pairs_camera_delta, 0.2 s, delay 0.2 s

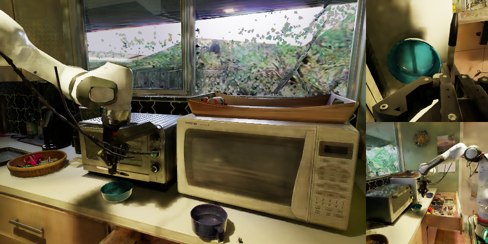R -234 161 769, -13 95 27, -51 16 -84, 7. Camera 438, -1 -98 -19

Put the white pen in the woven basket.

position x=-73 y=-6 z=+27 rotation rx=+1.8 ry=+2.2 rz=-0.2 grip=-6
